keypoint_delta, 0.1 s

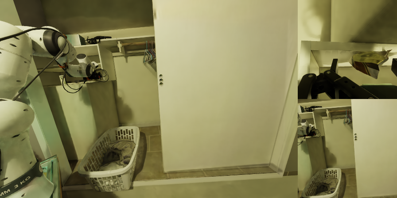R -589 -17 1097, -21 52 83, -97 -3 -23, 87. Camera 826, -2 23 97, 100 9 0

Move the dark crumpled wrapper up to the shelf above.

R493505507499503499500508495
